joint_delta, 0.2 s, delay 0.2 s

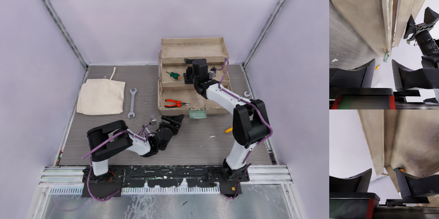R joints 21 104 76 5 18 97, 525 -119 214, 92 4 -39, -39 -2 -92, 79. L joints -67 110 38 56 -43 -99, 262 -79 100, 90 -38 -21, 18 -11 98, 54. Camera -112 -5 864, 49 1 -87, 0 -100 -1

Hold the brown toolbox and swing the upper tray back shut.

R495502511512510500499 L504504506511477494499
